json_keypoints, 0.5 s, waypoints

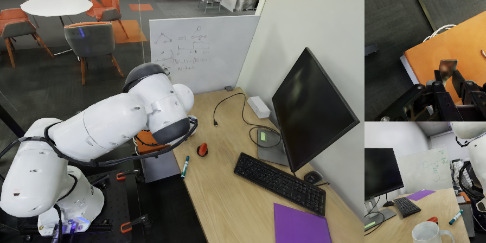R 311 425 30, -19 34 -92, 42 87 24, 22. Camera 230 -324 892, 27 62 -74, 95 -31 8
{"arm": {"points": [333.8, 384.1, 140.8, 302.3, 406.2, 25.2, 320.2, 443.2, 35.1]}}

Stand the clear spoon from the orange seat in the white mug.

{"arm": {"points": [424.2, 308.6, 297.9, 377.7, 374.1, 208.2, 393.2, 386.3, 211.3]}}
